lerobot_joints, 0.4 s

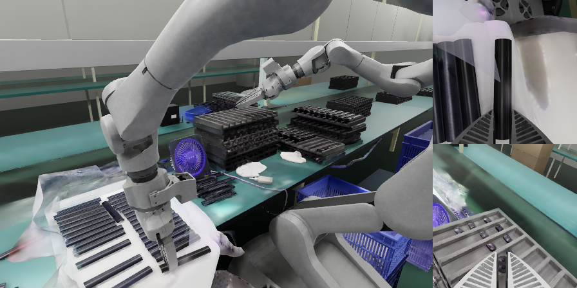R joints -50 -35 -35 -113 31 -58 14, 658 23 252, 62 57 -54, 75 -63 21, 10. L joints -25 79 159 -67 -11 -31 -45, 336 560 16, -2 -15 -99, -99 14 0, 19. Camera -94 782 490, 71 -60 -36, -64 -77 0
{"right_j1.pos": -50.0, "right_j2.pos": -35.0, "right_j3.pos": -35.2, "right_j4.pos": -113.4, "right_j5.pos": 31.2, "right_j6.pos": -57.7, "right_j7.pos": 13.7, "right_grip.pos": 9, "left_j1.pos": -25.2, "left_j2.pos": 79.0, "left_j3.pos": 158.6, "left_j4.pos": -66.6, "left_j5.pos": -10.8, "left_j6.pos": -30.9, "left_j7.pos": -45.4, "left_grip.pos": 16}

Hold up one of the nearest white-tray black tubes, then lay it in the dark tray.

{"right_j1.pos": -74.5, "right_j2.pos": -25.9, "right_j3.pos": -23.5, "right_j4.pos": -129.4, "right_j5.pos": 30.0, "right_j6.pos": -60.2, "right_j7.pos": -13.7, "right_grip.pos": 5, "left_j1.pos": -25.2, "left_j2.pos": 79.0, "left_j3.pos": 158.6, "left_j4.pos": -66.6, "left_j5.pos": -10.8, "left_j6.pos": -30.9, "left_j7.pos": -45.4, "left_grip.pos": 11}
